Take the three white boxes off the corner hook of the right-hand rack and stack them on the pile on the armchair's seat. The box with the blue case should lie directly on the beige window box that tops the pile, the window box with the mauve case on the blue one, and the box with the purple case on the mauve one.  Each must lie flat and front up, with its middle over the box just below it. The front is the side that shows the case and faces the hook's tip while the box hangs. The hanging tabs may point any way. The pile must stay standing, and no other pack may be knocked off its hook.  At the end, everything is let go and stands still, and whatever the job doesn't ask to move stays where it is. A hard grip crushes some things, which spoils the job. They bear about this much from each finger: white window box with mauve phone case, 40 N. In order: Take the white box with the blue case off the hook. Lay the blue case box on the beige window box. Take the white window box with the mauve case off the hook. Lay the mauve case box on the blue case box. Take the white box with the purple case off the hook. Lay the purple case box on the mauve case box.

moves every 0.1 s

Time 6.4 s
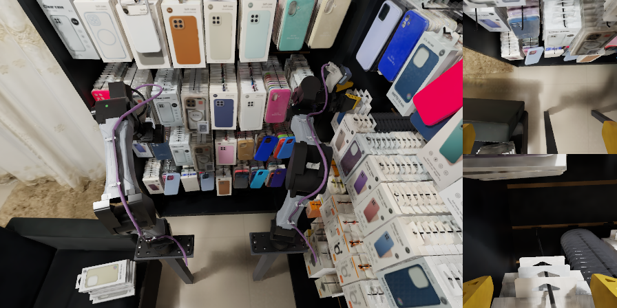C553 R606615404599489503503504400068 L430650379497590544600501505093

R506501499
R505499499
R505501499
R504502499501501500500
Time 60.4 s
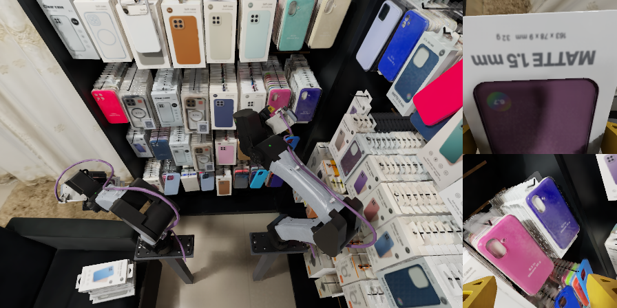C553 R545631388561514578566547441063 L370698354440565547502443582085

R525482502495507491500 L485521467485497498500
R526480503495507491500 L486521465484497497500
R523480503496507492500 L487518468486497498500
R523481504496507491500 L490521467485498496500
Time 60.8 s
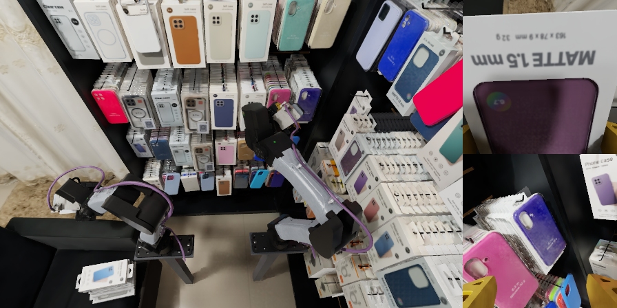C553 R551628389567513573565537434063 L365704345440571536497453588085

R523481505495507490500 L492523464484498495500
R522482504496507491500 L493520467486498495500
R524480504496507491500 L495522464485498494500
R525478504496507490500 L497523462485499493500
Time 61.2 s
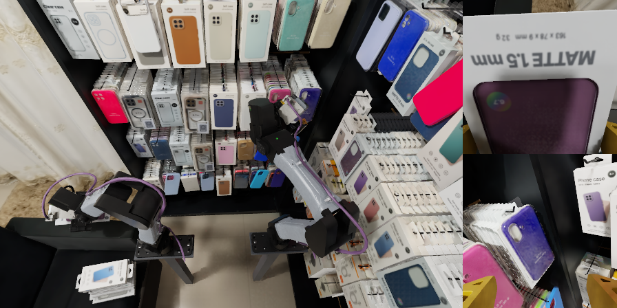C553 R558627391573511568564526428063 L362709335442577526492463593085

R523479503497507492500 L498521466487499494500
R523478504496507491500 L501523464486499492500
R524478505495507490500 L503523463486499491500
R522479504497507491500 L503521466488499491500
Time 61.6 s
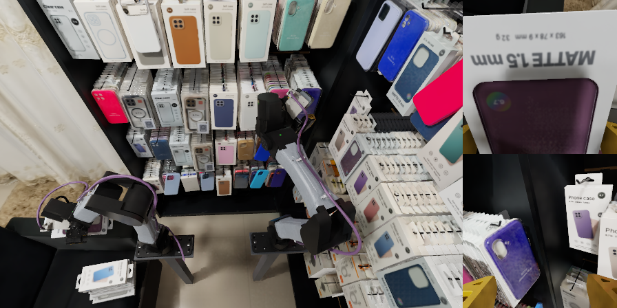C553 R564624393578509562560515422063 L361714325446583516488474596085

R524477504497507491500 L506522463488499490500
R526477504497508490500 L509524462487500489500
R524480503497507492500 L509521467489500490500
R525480504498508492500 L512523465489501488500
